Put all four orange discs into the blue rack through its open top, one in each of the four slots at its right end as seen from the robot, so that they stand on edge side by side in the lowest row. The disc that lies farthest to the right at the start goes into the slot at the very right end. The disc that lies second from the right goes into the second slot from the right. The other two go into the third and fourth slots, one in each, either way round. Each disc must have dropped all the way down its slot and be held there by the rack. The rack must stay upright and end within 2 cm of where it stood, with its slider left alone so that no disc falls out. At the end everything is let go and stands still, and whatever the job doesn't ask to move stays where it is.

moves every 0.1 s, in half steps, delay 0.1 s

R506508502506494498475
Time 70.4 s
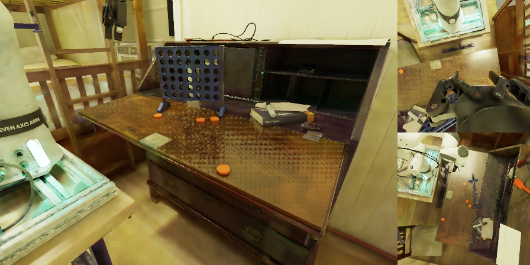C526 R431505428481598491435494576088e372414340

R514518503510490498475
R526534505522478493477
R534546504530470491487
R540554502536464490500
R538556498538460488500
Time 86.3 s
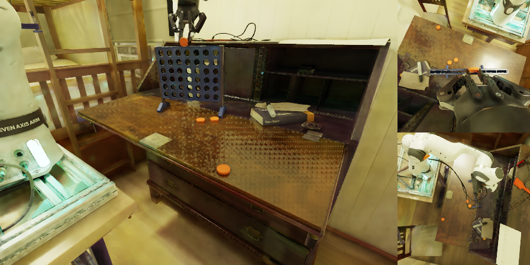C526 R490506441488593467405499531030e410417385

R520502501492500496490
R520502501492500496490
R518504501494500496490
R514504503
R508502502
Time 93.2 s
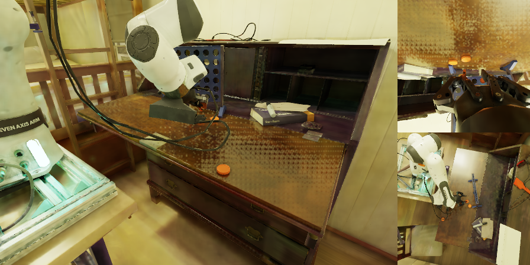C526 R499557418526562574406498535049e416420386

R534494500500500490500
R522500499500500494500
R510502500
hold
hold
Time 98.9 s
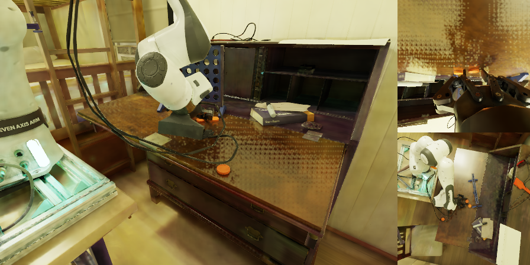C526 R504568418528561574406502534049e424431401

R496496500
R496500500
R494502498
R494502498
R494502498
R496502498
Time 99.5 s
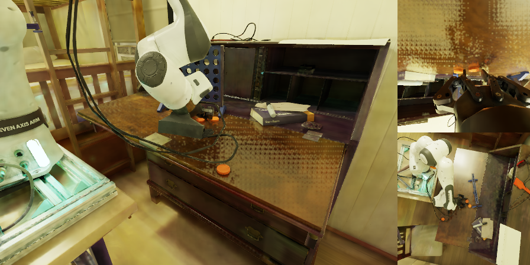C526 R504567418528560575406502534049e424430400

hold
hold
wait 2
R500500500498500500460
R500500500498500500460
R500500500498500500460
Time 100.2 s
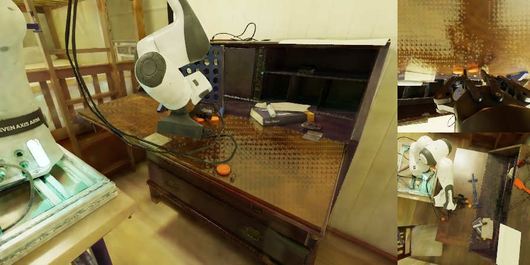C526 R503567418528560575406502534041e424430400

R500502500498500500464
R498502500498500500471
R498502500498500500471
R498502500498500500471
hold
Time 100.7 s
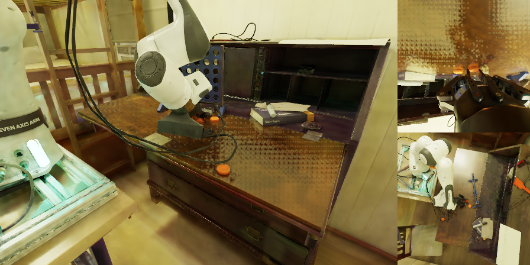C526 R503567418529560574406502534030e424430400

hold
hold
hold
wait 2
R500480498
R500458498496500502490
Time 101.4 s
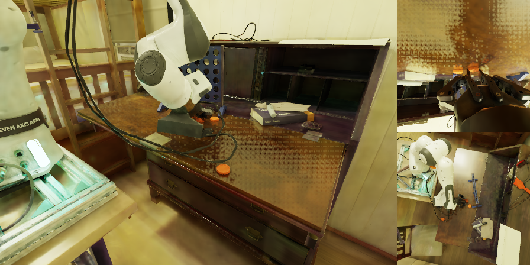C526 R503567418528561574406502534030e422429399

R500416496482500507490
R502376498473500513490
R502344504467502515490
R499344512471504517490
R505362516482506511490
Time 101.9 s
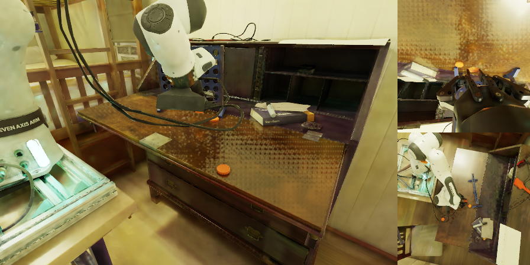C526 R503555416522577559405504530030e412419387

R501388514490508510490
R498404508494508508490
R496404508490508510490
R498412506488508509490
R500396504476508511490
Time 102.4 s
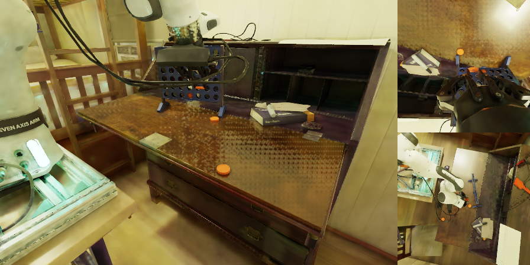C526 R503538418519585549404504529030e405412357

R498384502465508516490
R494374508457508522490
R500366510451510524490
R503372522447512524490
R505382532443512525490
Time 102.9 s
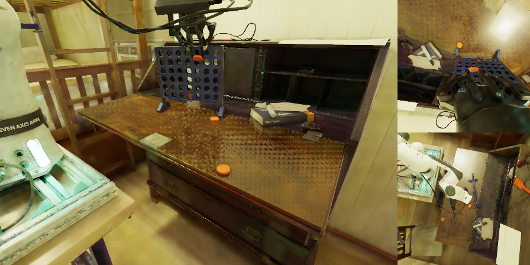C526 R502515423514593534404505527030e395411349

R506418544449512520490
R512456548455514518490
R516490543461514514490
R516506537467512513490
R515510527472512511490
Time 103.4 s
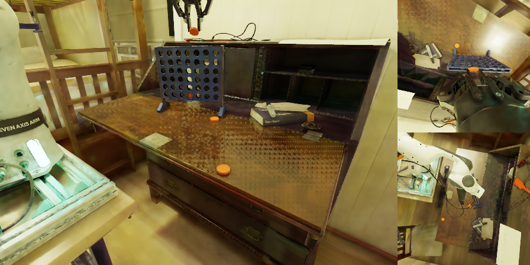C526 R499496434506599512404502526030e396411358

R515518515478512509490
R512522503482512507490
R508528498484512507490
R506530496486510507490
R504530496486510505490
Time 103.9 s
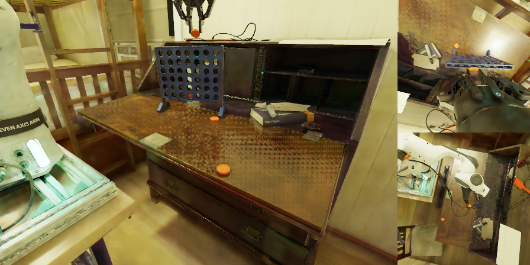C526 R500498439504600506404502527030e400411364

R504530498488510505490
R504530500488510505490
R504526498488510505490
R506524496490512504490
R508520496490512502490
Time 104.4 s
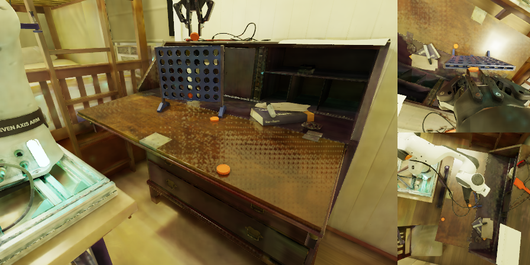C526 R499500439503600505403502526030e401411366

R508518494490512502490
R508518494490510502490
R508518494490510502490
R508516496492508502490
R506510498494506502490
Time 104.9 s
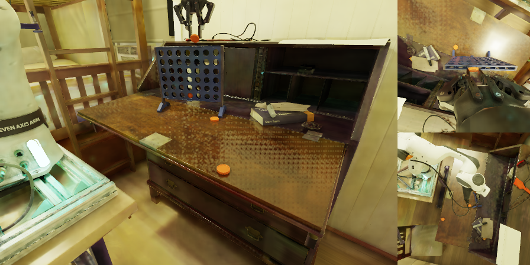C526 R499501439503600503404502529030e401412367

R506502498496504502490
R502496498
R500494496
R498494496
R498496496
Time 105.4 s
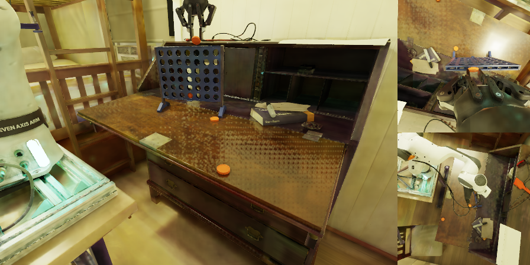C526 R500503439502600500405502531030e403412369

R498498496
R498500496
R498500496
R498500496
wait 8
R496502498
hold
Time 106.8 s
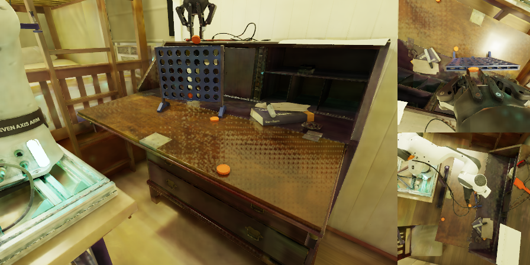C526 R501502439502600500405501532030e403412369

hold
hold
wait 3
R502506502
R502512500
R502516500
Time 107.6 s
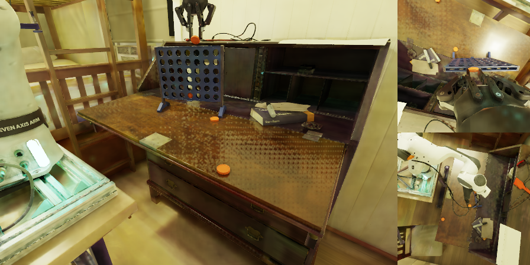C526 R500502438501600500405501531030e402412368

R502518500
R506518500498500498490
R506518502
R510514504486500501490
R510514504476500505490
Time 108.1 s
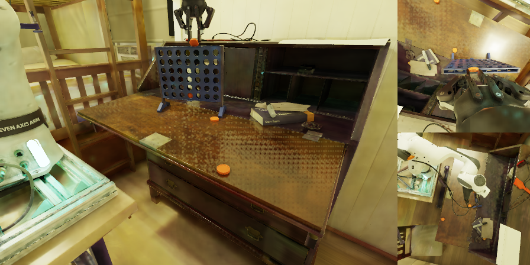C526 R499504437500600499405501531030e403412369

R510512506466500510490
R513512511460502512490
R517512517456504512490
R519512519456506510490
R519510521456508510490
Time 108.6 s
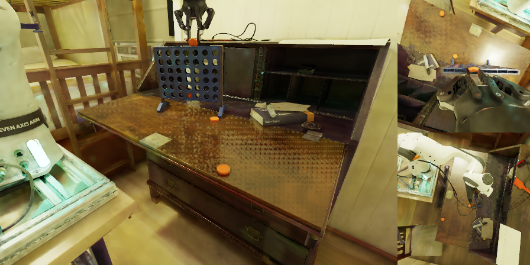C526 R498505436495598483404500527030e406414376

R519508519458508508490
R517506517468508505490
R517506517478506501490
R515504515486506499490
R513500511492506496490
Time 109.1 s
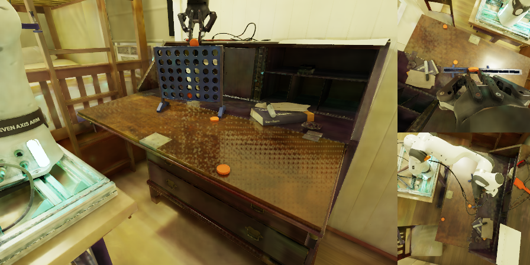C526 R499506437490594467404500528030e412419387

R510500510492506496490
R510500508494506496490
R508500508494506496490
R506502508
R504500504
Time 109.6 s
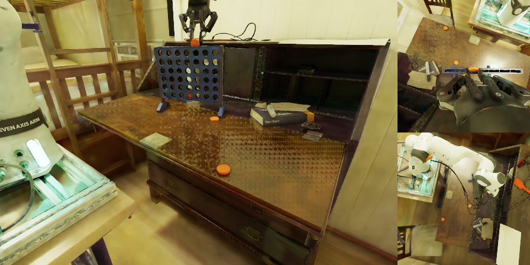C526 R500506438490593464404501530030e413420389

hold
hold
hold
hold
hold
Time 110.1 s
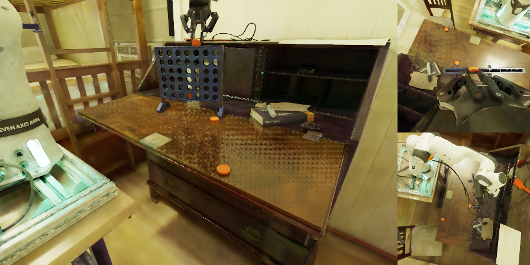C526 R501506439491592463405503531030e414421391

hold
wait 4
R498498500502498502533
R496496500502498502533
R498482490504498502533
R497468482506498500524
